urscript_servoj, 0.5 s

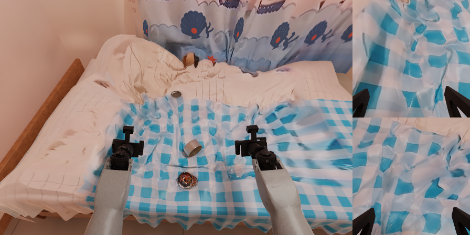R joints 6 -9 1 98 -1 -39 1, 600 -276 242, 80 -4 -60, 5 -99 13, 89. L joints -5 8 0 -97 0 41 0, 598 280 236, 78 7 -62, -2 -99 -13, 89. Torso joints -310. Base. Camera 158 61 963, 63 0 -77, 0 -100 0
servoj([0.0971, -0.1630, 0.0183, 1.7024, -0.0163, -0.6819, 0.0182]) # right
rq_move(2) # right
servoj([-0.0948, 0.1462, -0.0085, -1.6958, 0.0065, 0.7080, 0.0018]) # left
rq_move(2) # left
set_torso([-0.310])
set_base([0.000, 0.000, 0.0000])

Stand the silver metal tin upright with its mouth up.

set_base([0.024, -0.006, 0.0000])
